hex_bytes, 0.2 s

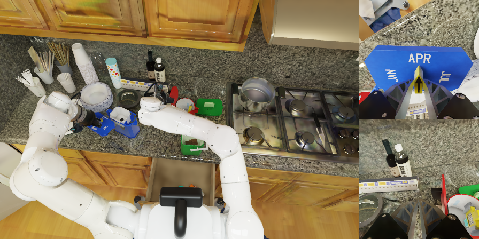R -79 876 747, 12 57 81, 98 7 -19, 0. L -395 929 597, 21 91 35, -84 -2 55, 12. Camera 1113, 1 83 55, 100 -1 0

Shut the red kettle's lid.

7DD84C847738807826FFF88284784C82181884CFFF
